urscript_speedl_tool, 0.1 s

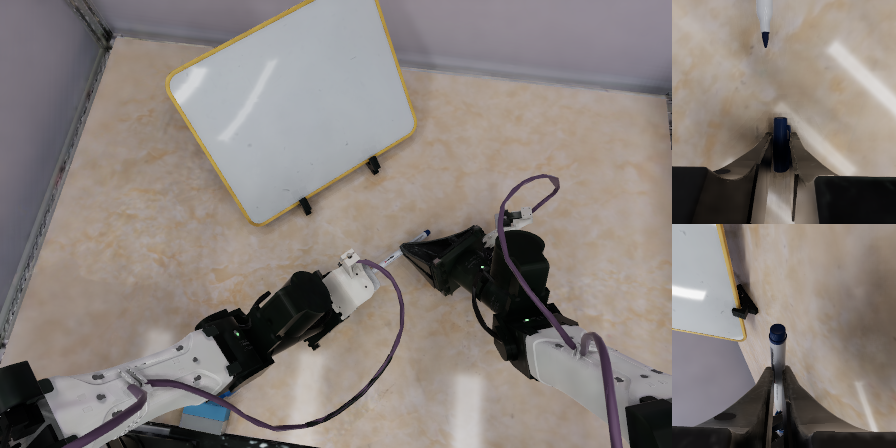R 117 702 200, -51 52 69, 30 86 -42, 9. L -10 738 110, 59 71 39, 56 -1 -83, 12. Camera 757, -1 95 33, 100 1 0

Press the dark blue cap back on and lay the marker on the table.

speedl(in_tool([0.000, 0.000, 0.000, 0.00, 0.00, 0.00]), a=5) # right
rq_move(255) # right
speedl(in_tool([0.068, -0.005, -0.045, 0.05, -0.01, -0.02]), a=5) # left
rq_move(255) # left
